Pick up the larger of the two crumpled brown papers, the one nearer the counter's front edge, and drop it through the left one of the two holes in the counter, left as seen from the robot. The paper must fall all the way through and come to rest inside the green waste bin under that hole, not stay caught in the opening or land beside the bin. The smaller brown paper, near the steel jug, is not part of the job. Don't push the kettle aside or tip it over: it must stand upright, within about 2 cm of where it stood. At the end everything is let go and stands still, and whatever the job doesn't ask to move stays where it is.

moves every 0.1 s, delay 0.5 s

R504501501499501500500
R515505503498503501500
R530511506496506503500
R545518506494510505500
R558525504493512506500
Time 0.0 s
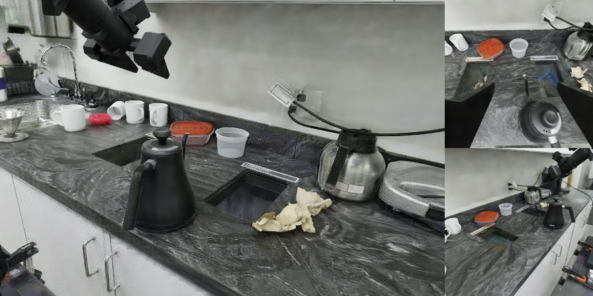C521 R465514398542562566584501445086

R569532500492514507500
R576538493492515507500
R580546485491516509500
R579550476492516510500
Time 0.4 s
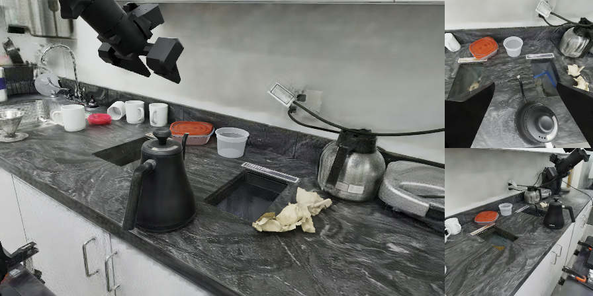C521 R479520400546568557577501437086

R575553468493516510500
R567555463494514509500
R557551462495513508500
R545544465496511507500
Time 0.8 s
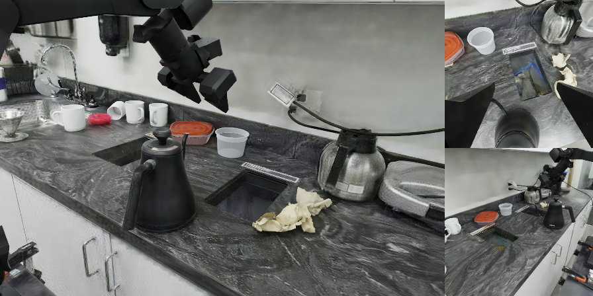C521 R510537396548580538562500421086

R532533471498509506500
R518521482499505504500
R507508493
hold
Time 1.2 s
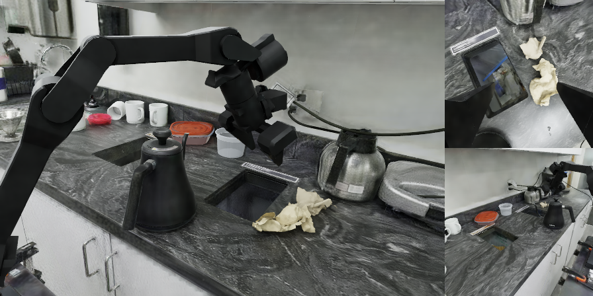C521 R534557383543587523547500412086

hold
hold
hold
hold
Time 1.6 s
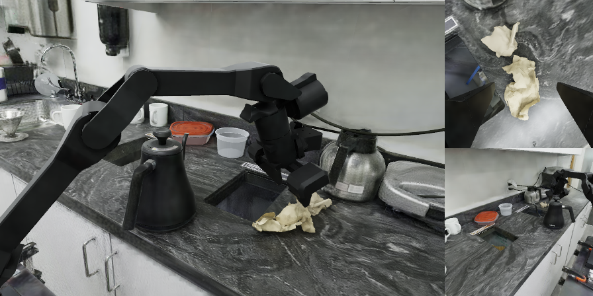C521 R542567374540590517539500408086

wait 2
R500506500
R499511501499500501500
R499511501
R500511500
R502513500499499501500
R502512500
R502510500499500502500
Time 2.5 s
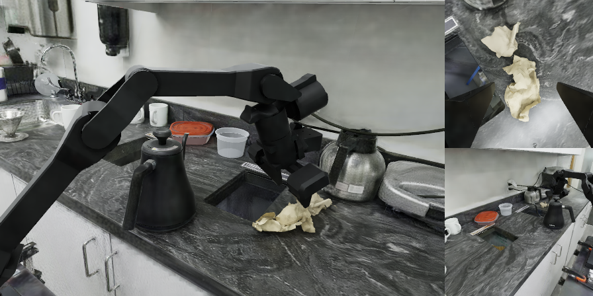C521 R542569375539590517540500408086

R502511500
R502512501
R503510501499500501500
R503510500
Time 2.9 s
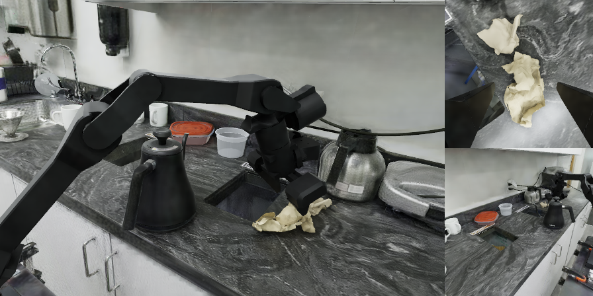C521 R542573375538591517540500408086

R503508500
R502508500
R502508501
R503508500
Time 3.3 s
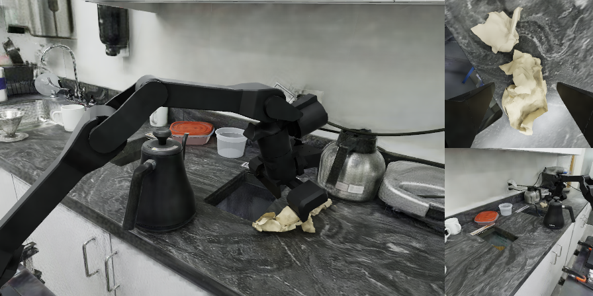C521 R543577376537592516540500408086

R502508500
R502505500
R501505500
R501505500
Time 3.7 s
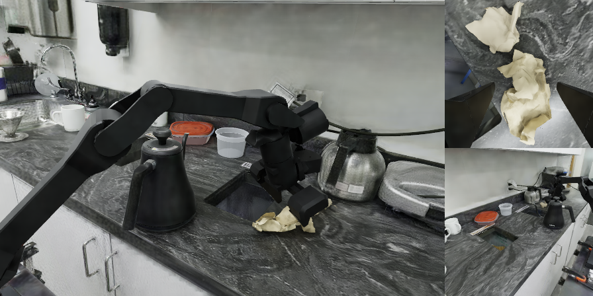C521 R544579377537592516540500409086

R501505500
R501504500
R502505499
R502505500
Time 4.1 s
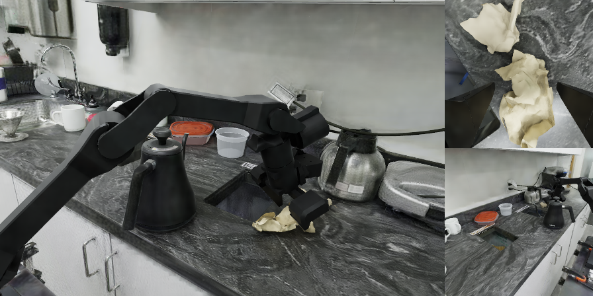C521 R545582377536592516540500409086

R502504500
R501505500
R501504501
R501505500
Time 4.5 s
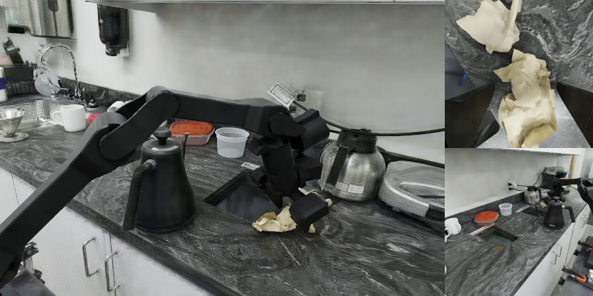C521 R546583377536592516540500409086

R501505500
R501503500
hold
hold
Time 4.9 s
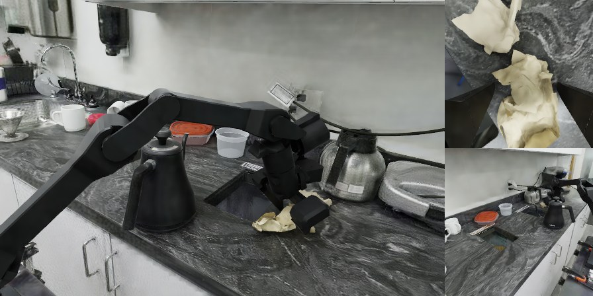C521 R546585377536592516540500409086

hold
hold
R500501499500500501495
R500500499500500501495
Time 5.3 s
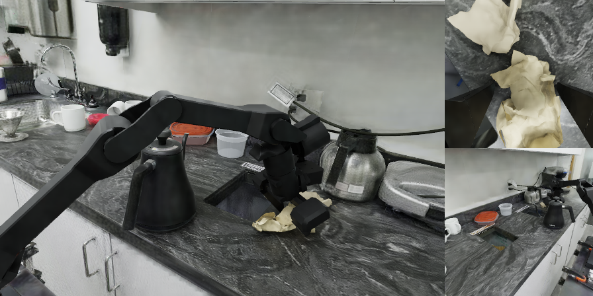C521 R547586378536592516540500409086

R500500499500500500492
R500500500500500500492
R500501501500500501492
R500500500500500501492
R500500500500500500492
R500500500500500500492
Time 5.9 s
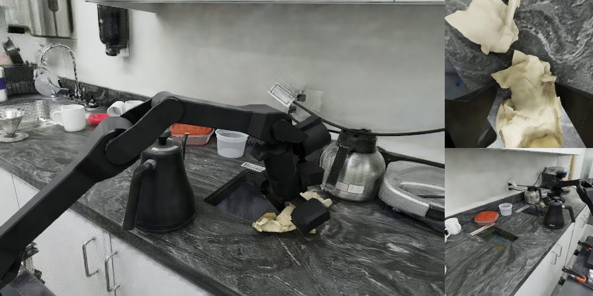C521 R547586377536592515540500408080

R500501499500500500492
R500500500500500500495
R499501501500499500492
R500499501500500500495
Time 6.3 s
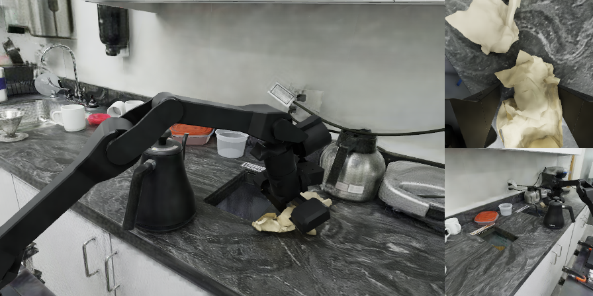C521 R547586377536592515540500408063

R500500500500500500495
R498485501501499499506
R495472501502499498500
R486458503504498497500
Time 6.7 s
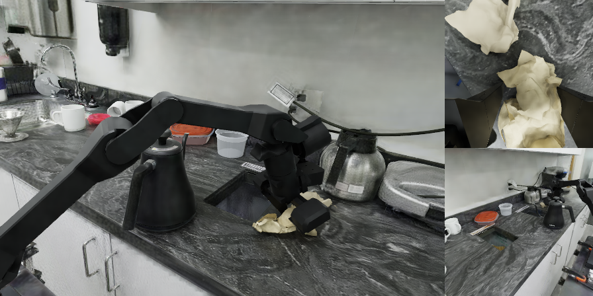C521 R547586377536592516540500408060

R477451505506497496500
R470451507506497496500
R468452508506498496500
R466455507505498497500
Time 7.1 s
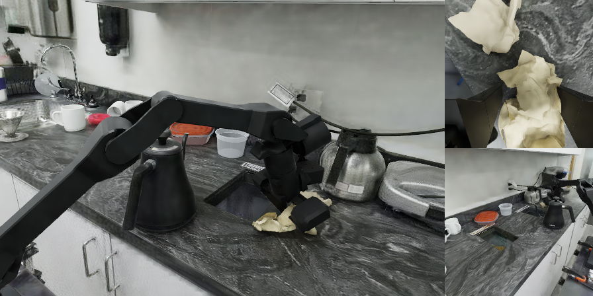C521 R545579378537591518541501409060

R463456508505497497500
R462456508505497496500
R462457508505498496500
R461458508506498497500
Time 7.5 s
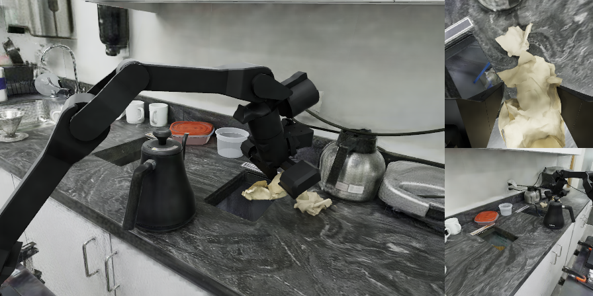C521 R534559381541587526545506411060

R460459508506498497500
R459459508505497496500
R460459508505497496500
R459459509506497496500
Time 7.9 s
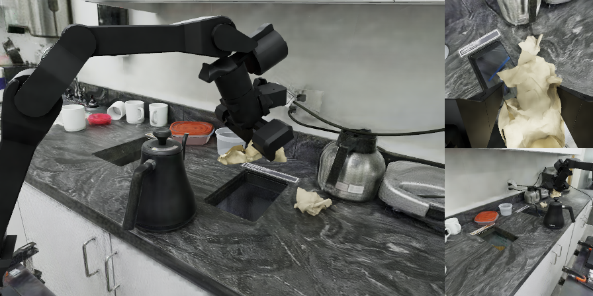C521 R521543383545583533548509413060

R459459508506498496500
R465466507504499497500
R472473505503499497500
R486486502
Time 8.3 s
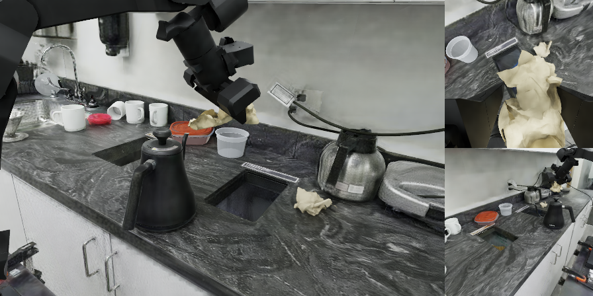C521 R503524388547577542553514416060

R496495500
hold
hold
hold
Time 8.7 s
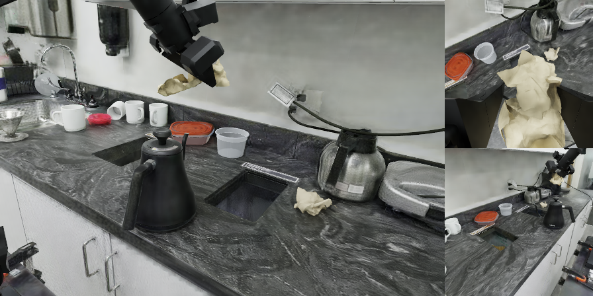C521 R490511390550573548555516418060

hold
hold
hold
hold
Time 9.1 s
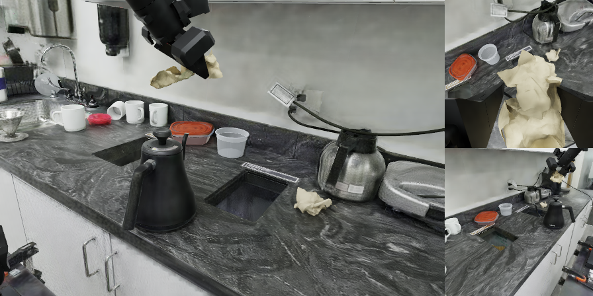C521 R490511390550572548555516418060

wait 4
R501504508500498501500
R501512531500495501500
R499526561500491502500
R490541589499487502500
R476555608499485502500
R456568618498483502500
R435577616498482502500
R418582606498482502500
R410581588499484502500
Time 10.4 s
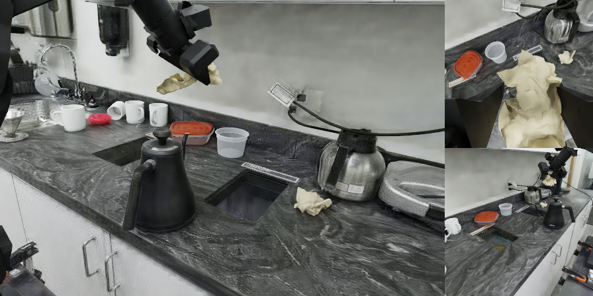C521 R489520411543574553564517425060

R412573566499486501500
R426557544499489500500
R454536523499494500500
R483513509
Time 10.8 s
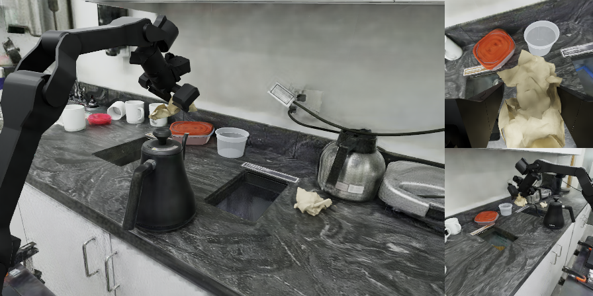C521 R459555461524577559581517445060

R498502502
R501498501
hold
hold
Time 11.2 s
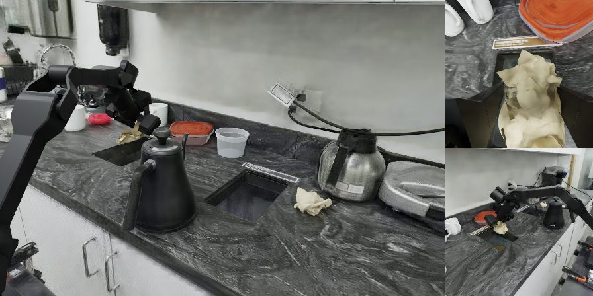C521 R433576476516578560588517456060

hold
hold
R500500500500500500526
R500499500500500500526
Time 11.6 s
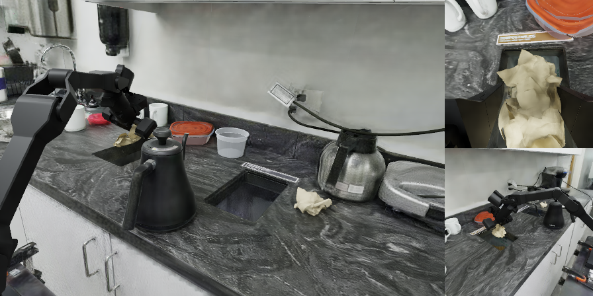C521 R433576477516578561588517455060

R500500500500500500516
hold
hold
hold
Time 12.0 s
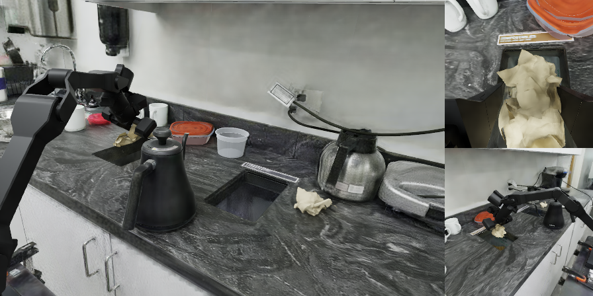C521 R433576477516578561588517455069

hold
R500486492
R498472484
R497458477
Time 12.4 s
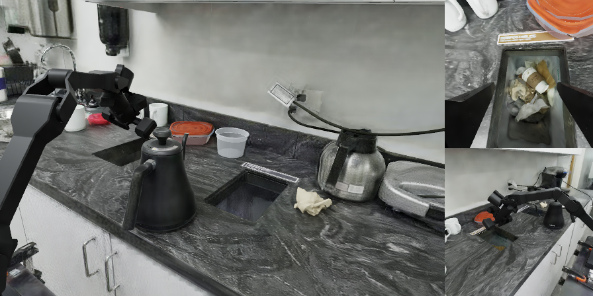C521 R433576477516578561588517455086

R497452474
R496456475
R497460478
R498479488
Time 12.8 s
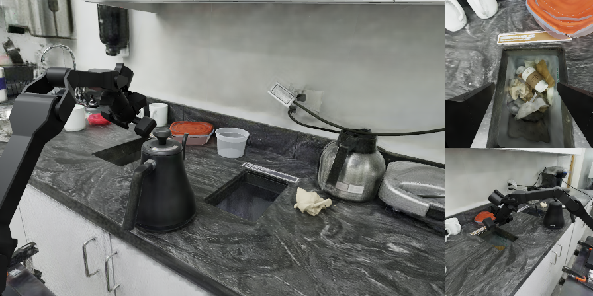C521 R433571474516578561588517455086

R499493496
hold
hold
hold
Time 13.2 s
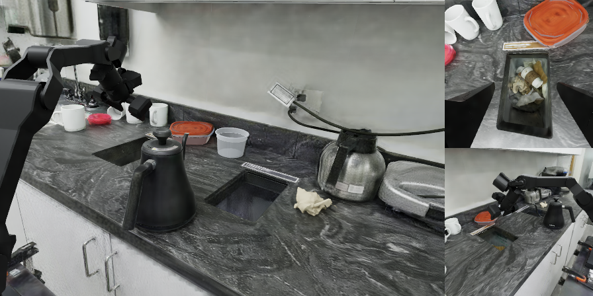C521 R432553465516578561588517455086

hold
hold
hold
hold
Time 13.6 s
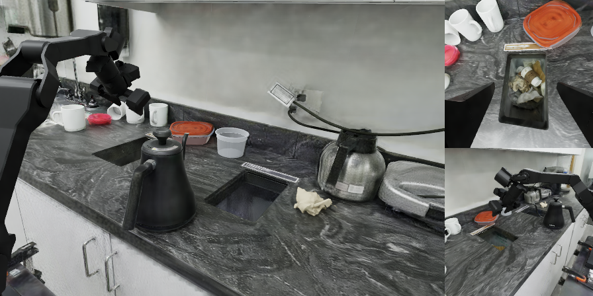C521 R432551464516578561588517455086

hold
hold
hold
hold
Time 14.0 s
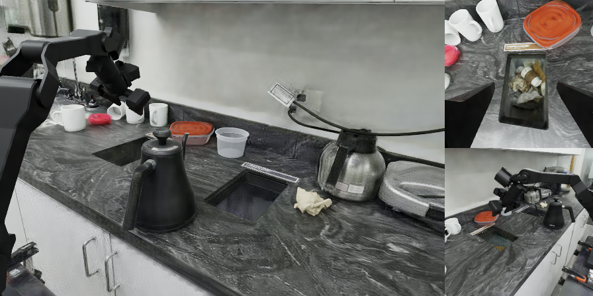C521 R432551464516578561588517455086

hold
hold
hold
hold
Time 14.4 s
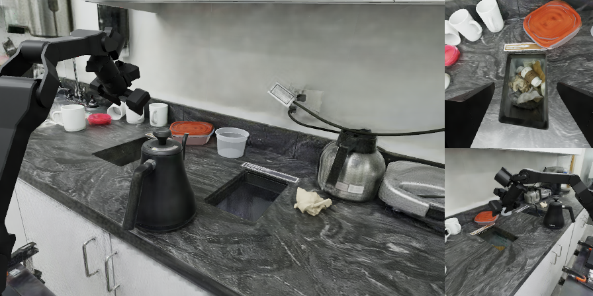C521 R432551464516578561588517455086

hold
hold
hold
hold
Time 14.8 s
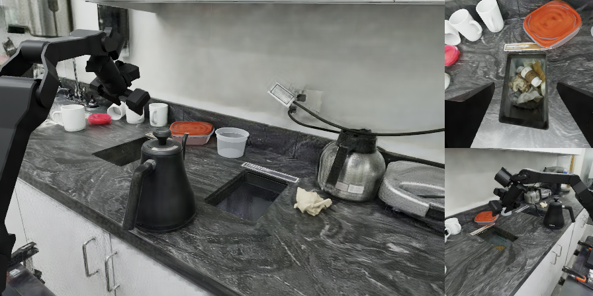C521 R432551464516578561588517455086

done
